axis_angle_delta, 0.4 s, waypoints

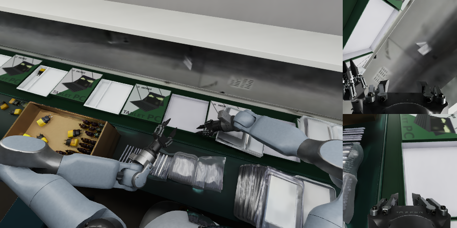R 538 42 72, 1 64 -77, 100 -2 0, 29. L 455 170 238, 95 -28 -10, 26 58 77, 60. Camera 105 75 932, 50 15 -85, 28 -96 0

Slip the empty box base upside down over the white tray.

right position: -0.1 1.0 -0.9; rotation: 0.04 -0.04 1.00 1.3; gripper: 3.0
left position: 0.0 0.0 -0.1; rotation: 0.31 0.59 0.75 0.1; gripper: 6.0
